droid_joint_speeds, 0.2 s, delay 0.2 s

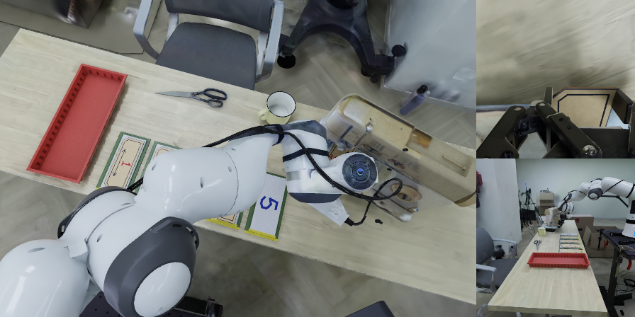R joints -14 71 -39 -72 64 139 -49, 602 -512 64, 25 -11 -96, 40 92 0, 68. Camera 302 -248 910, 34 1 -94, 21 -98 6

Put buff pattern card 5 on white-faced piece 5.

[0.17, -0.41, 0.04, -0.74, 0.19, 0.21, -0.42, 0.68]
